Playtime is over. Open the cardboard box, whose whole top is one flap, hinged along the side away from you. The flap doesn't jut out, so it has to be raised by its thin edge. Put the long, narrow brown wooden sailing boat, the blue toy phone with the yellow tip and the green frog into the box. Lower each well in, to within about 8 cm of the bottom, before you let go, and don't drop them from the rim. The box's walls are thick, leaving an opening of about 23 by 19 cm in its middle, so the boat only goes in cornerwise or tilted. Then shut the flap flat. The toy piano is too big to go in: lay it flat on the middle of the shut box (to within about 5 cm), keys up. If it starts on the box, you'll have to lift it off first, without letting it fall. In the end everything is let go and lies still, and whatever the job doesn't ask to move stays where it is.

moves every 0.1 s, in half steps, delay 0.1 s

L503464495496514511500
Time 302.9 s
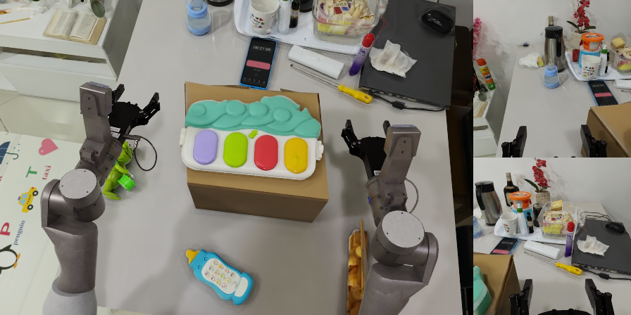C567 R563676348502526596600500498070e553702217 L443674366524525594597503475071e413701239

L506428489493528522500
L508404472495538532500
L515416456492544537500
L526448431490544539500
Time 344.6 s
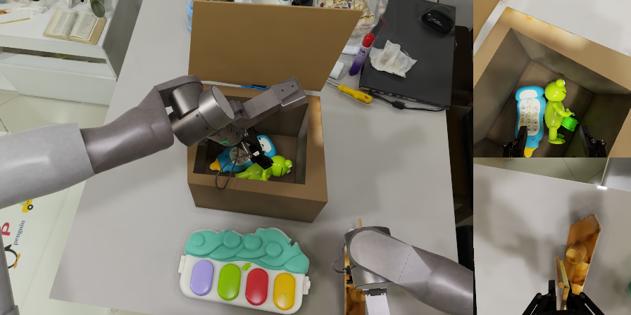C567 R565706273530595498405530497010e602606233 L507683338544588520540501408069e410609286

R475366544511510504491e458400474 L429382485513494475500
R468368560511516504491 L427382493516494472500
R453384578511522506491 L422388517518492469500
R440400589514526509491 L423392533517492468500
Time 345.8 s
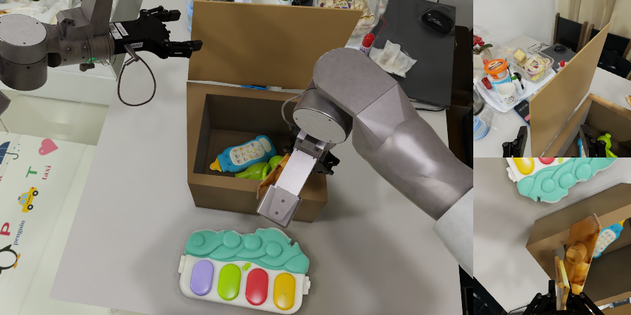C567 R525659318506600508418500557010e566580247 L474630371577540550554501416069e378614270

R410496595510536516491 L523512532
R414514593510534516491 L508506510
R439542560506522511491 Le498510502
R466560532504512507491 Le498510502
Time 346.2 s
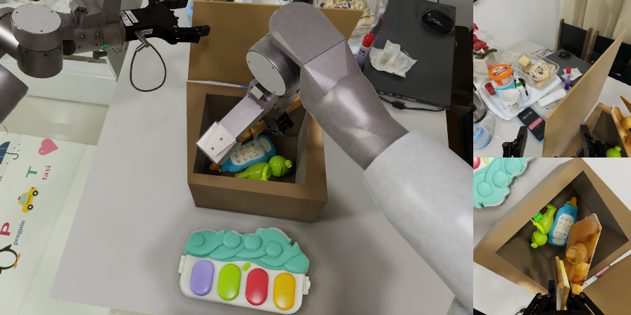C567 R508659337498599515434487574010e553585258 L477631378577537551555500417069e382615275

R490542508e509528521
R499518496e513520512 L498504500
R497502495
R499502496
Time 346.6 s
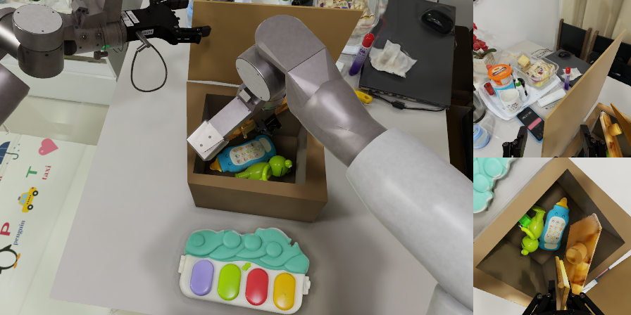C567 R505665340497598517437484576010e551589261 L478632377578537551555500416069e382616275

R499500496
hold
hold
hold
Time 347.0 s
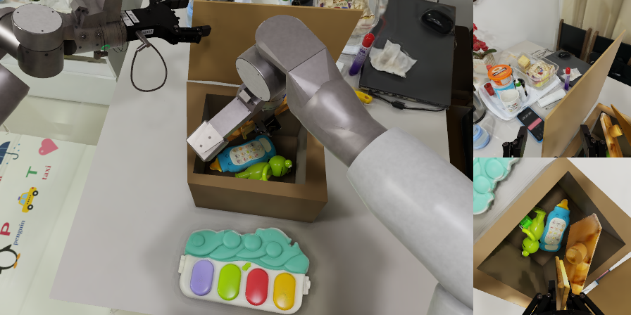C567 R505665339496599516437485576010e552590262 L478631377578537551555500416069e382616275

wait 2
R500524498
R499548494
R498574492
R499584494
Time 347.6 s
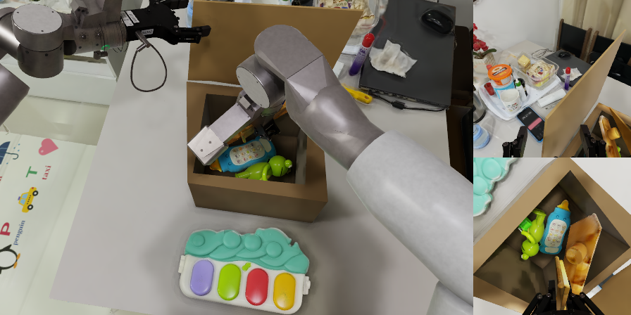C567 R505671339496598517438484577010e553591263 L477632378578537551555500416069e382616275

R501592494e514548528
R501594494e519556529
R494588491
R494580491
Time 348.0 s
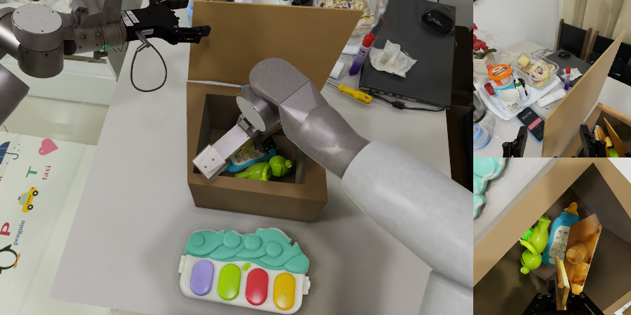C567 R505687340496598517438484577010e555599267 L477632378578537551555500416069e382616275

R499568494
R499560494e506544517
R499544496e509540514
R494536493
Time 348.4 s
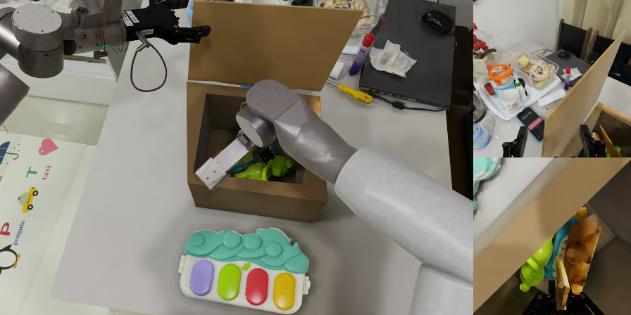C567 R506700339497598517438485577010e556605269 L477632378577537551555500416069e382616275

R497518497
R498506498
hold
hold
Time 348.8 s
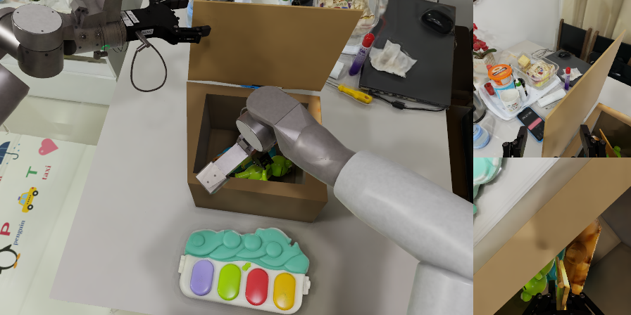C567 R505703339496599516438485577010e557608270 L477632378577537551555500416069e382616275

R498500500500500498540
R498500500500500498540
R500500498500500500535
R502500498500500500516
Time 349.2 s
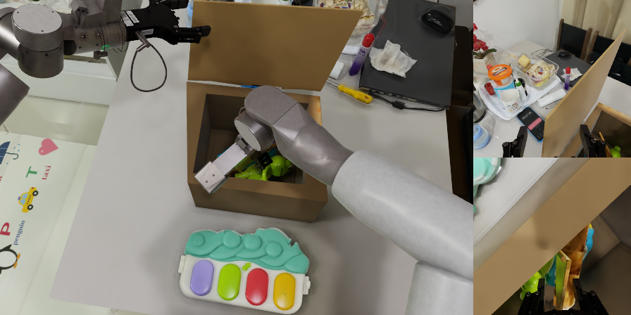C567 R505703339497599516438485577042e556608270 L477632378577537551555500416069e382616275

R501466494500500500505
R500434492
R501394496e516460480
R501372496e511454475
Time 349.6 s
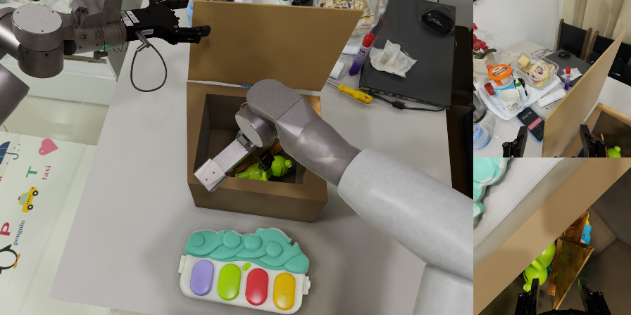C567 R506695337497599515438486577052e558604268 L477632378577537551555500416069e383616275

R511366483498504502500 L529514510
R524368470499508504500 L556530521
R552410438497516505500 L555530461500506500500
R568448409495524507500 L529520406500510502500
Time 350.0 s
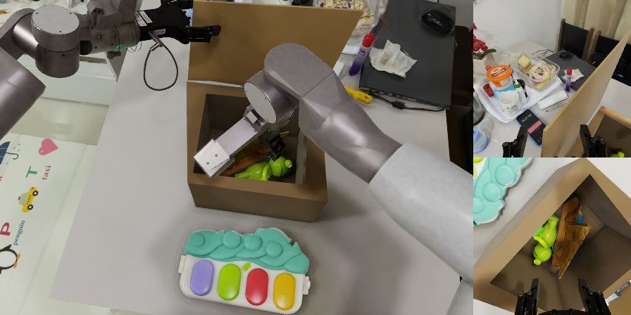C567 R509671332496599514442487580052e564594261 L483635379577537551555500417069e384617277

R579498395491524506500e588460417 L503510374500512502500
R579524395492524508500e584474416 L495510366498512500500e430530442
R585542393491524506500 L493524364498512500500e433540437
R581544394491524506500 L490540369500512500500
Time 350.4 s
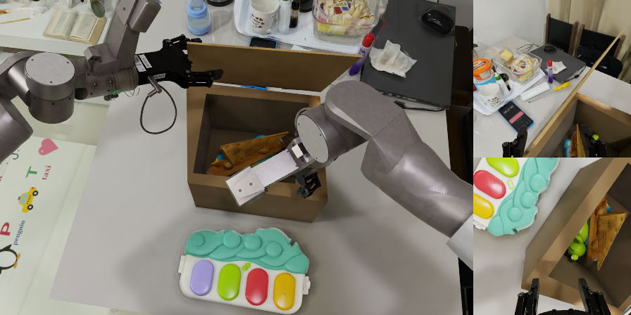C567 R524671312493599509458489590052e581589246 L483638356580539547550501414070e373621268

R575548394492524508500 L492564377498514502500
R573550394492524508500 L492574387498514502500
R569558395490526508500 L492592397497514503500
R562564398490528510500e585596410 L492600406496514501500
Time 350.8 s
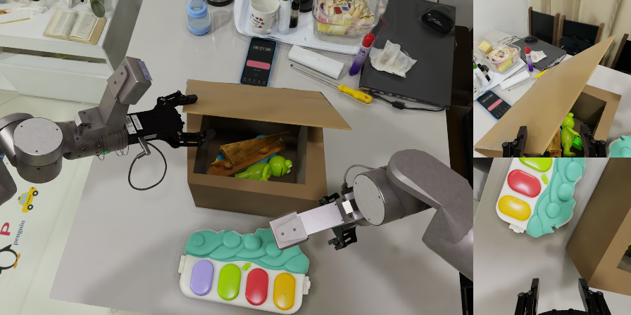C567 R540681291490599504475493597052e598595229 L481651334583540540543502410070e364627255

R543584407490532510500e577618422 L493608422496512501500
R523600409486534513500 L494612436496512501500
R495614429486532513500 L498596451494510501500
R475620450486532513500e515572501 L497578466494508501500
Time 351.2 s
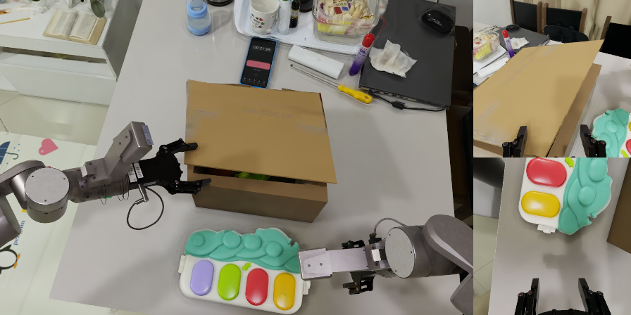C567 R548698275484599502498498600052e610614216 L479671321585541533535502407070e359632248

R466604466488524509500e506556527 L499554478498506500500
R463584479489516506500 L499546484e500518498
R477544489493506504500 L500524492e500514500
R494516493e500512510 L501508496
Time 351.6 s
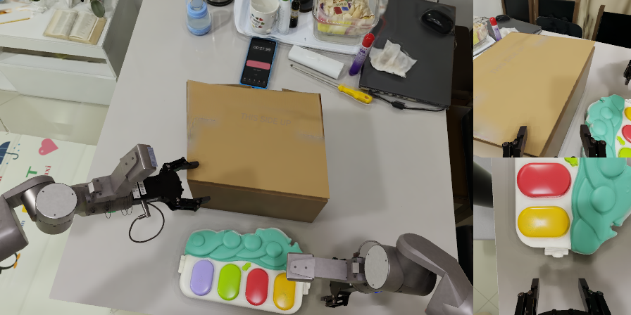C567 R543716270478598499514505599052e612622219 L478681317586542530532501405070e359634247

hold
hold
hold
hold
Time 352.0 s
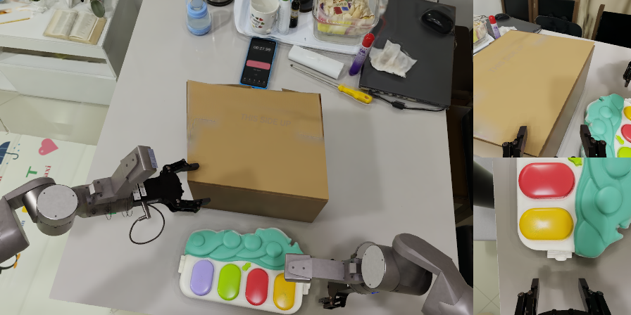C567 R542717269478597498514506599052e612624220 L478682316586542530532500405070e359634246

hold
L484474493500502500482
L467450489500502500482
L454460475501506512488
L448486460498512527500
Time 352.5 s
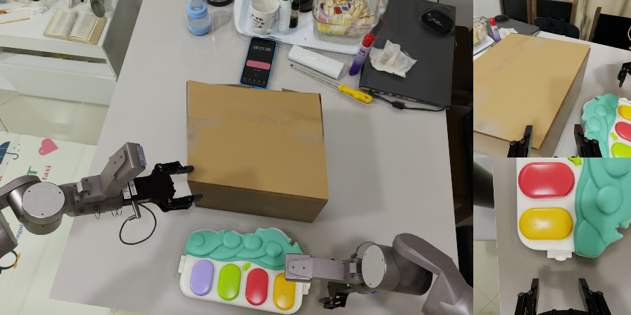C567 R542717269478597497514506599052e612624220 L474677314586544528531500405053e358634242

L456530448496520540500
L464560446496524548500
L471578441493526551500
L475578440493526551500
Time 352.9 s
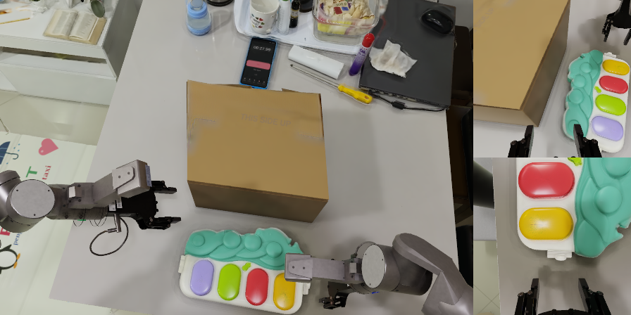C567 R542717269478597497514506599052e612624220 L464686304572568515517504401053e357632240

L474580438493526551500
L473582434493528551500
L476584436490528549500
L480588437490526549500
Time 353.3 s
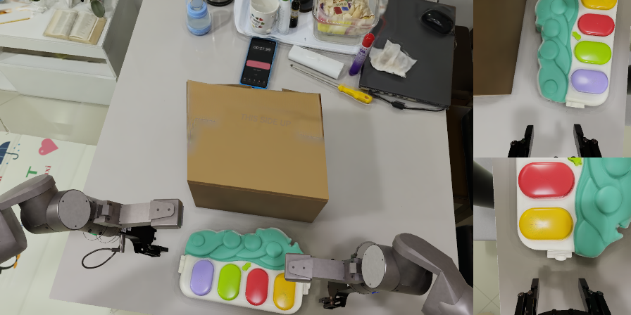C567 R542717269478597497514506599052e612624220 L458702292543590500498501400053e361632250

L491576451494520536500e540514571
L504564460495516524500e537522555
L505536476496508511500
L504512489
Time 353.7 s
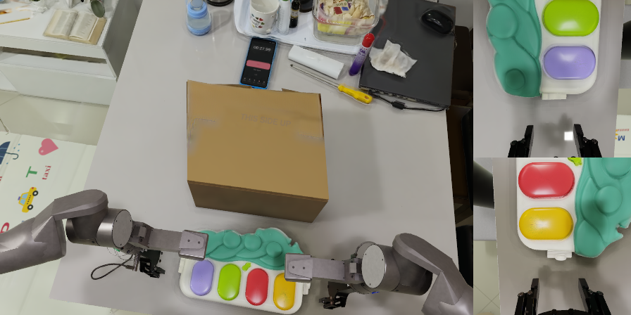C567 R542717269478597497514506599052e612624220 L456716284521597493486496401053e367633262

hold
hold
hold
R492516502 L510514500
R486530503 L520526498
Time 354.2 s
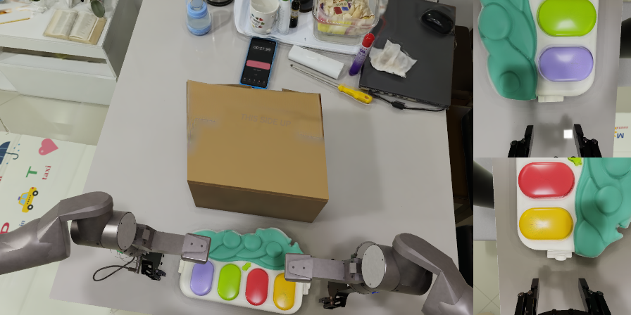C567 R542718270478597498514506599052e611624220 L456717284520598493485495401053e369634264

R484538500500498498500 L521536495
R485536499 L518538496
R485530499e496526519 L515532495
R484522500e497526515 L513524495
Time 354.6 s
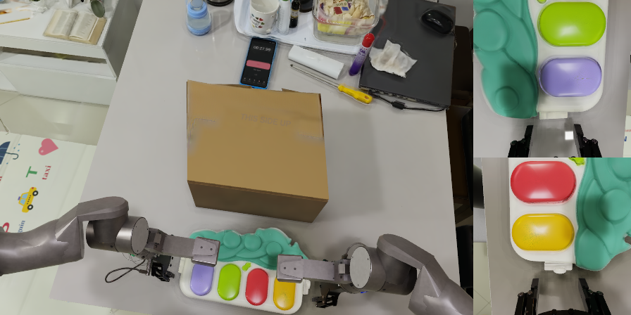C567 R540724270479598498514505599052e610625226 L460724283520598493485496401053e372638267

R483514498 L514514497
R484506500 L514506497e514492515
R490502502 L510502498e508488510
R496500501
